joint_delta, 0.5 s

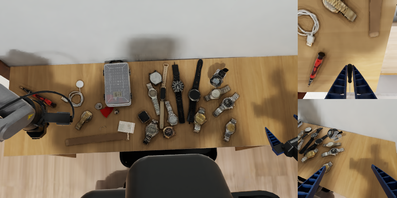R joints 34 -28 -55 -123 84 -72 39, 242 -424 160, 76 28 -59, 35 -94 0, 101. L joints -79 93 -99 -113 -90 -55 -38, 296 367 64, 0 0 -100, -100 0 0, 11. Camera 132 8 1050, 23 -1 -97, -5 -100 0

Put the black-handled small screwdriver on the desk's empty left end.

L554436473549449568474489
